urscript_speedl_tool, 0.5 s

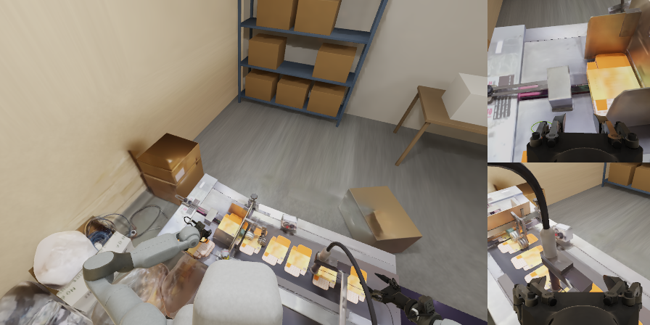R 556 1017 305, -33 60 73, 92 2 40, 89. L -200 1200 635, 15 77 62, 83 24 -51, 45. Camera 1362, 1 71 70, 100 -1 0

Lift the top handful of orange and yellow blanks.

speedl(in_tool([0.057, -0.009, -0.031, 0.00, 0.01, 0.00]), a=5) # right
rq_move(0) # right
speedl(in_tool([-0.022, -0.001, 0.037, 0.00, 0.00, 0.00]), a=5) # left
rq_move(127) # left
